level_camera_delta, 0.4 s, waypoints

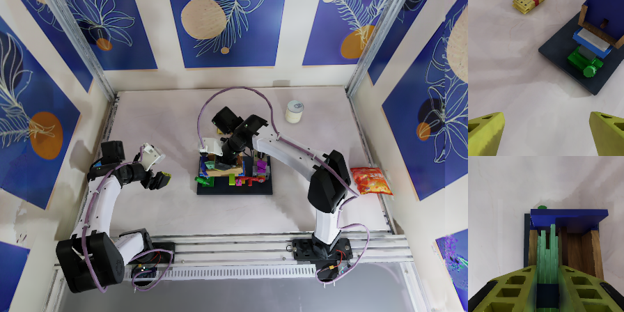R -73 780 431, -49 87 1, 1 -1 100, 16. L -271 806 423, 54 69 48, 67 -1 -74, 74. Camera 949, -2 86 51, 100 2 0

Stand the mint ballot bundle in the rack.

R504500498499500499512 L500500500500500500501
